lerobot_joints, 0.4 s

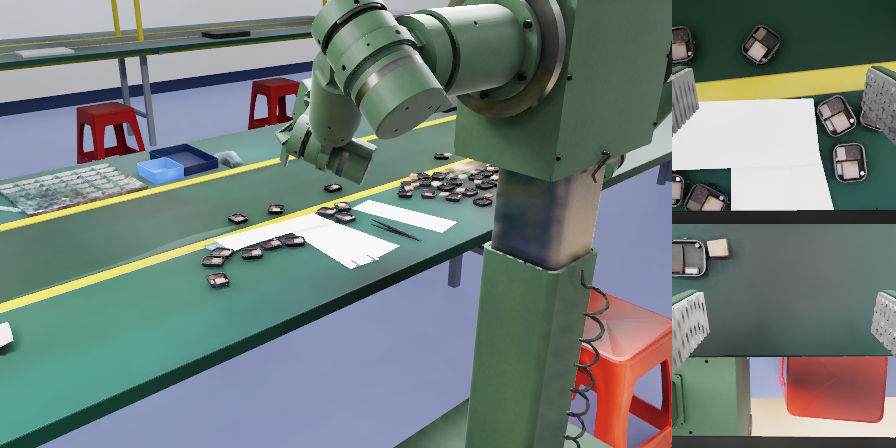R joints 122 -85 73 133 17 -147 -150, 312 -438 127, 27 0 -96, 0 -100 0, 85. L joints -131 -114 143 -74 2 99 -51, 582 72 147, 47 -5 -88, -10 -99 0, 85. Camera -527 918 584, 70 -60 -39, -65 -76 0
{"right_j1.pos": 122.3, "right_j2.pos": -85.1, "right_j3.pos": 72.9, "right_j4.pos": 132.9, "right_j5.pos": 16.8, "right_j6.pos": -146.6, "right_j7.pos": -150.2, "right_grip.pos": 100, "left_j1.pos": -131.3, "left_j2.pos": -114.2, "left_j3.pos": 143.2, "left_j4.pos": -74.4, "left_j5.pos": 1.6, "left_j6.pos": 99.1, "left_j7.pos": -51.2, "left_grip.pos": 100}

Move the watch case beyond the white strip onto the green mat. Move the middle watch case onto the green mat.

{"right_j1.pos": 122.3, "right_j2.pos": -85.1, "right_j3.pos": 72.9, "right_j4.pos": 132.9, "right_j5.pos": 16.8, "right_j6.pos": -146.6, "right_j7.pos": -150.2, "right_grip.pos": 100, "left_j1.pos": -132.4, "left_j2.pos": -113.8, "left_j3.pos": 142.5, "left_j4.pos": -71.6, "left_j5.pos": -0.6, "left_j6.pos": 97.0, "left_j7.pos": -47.9, "left_grip.pos": 100}
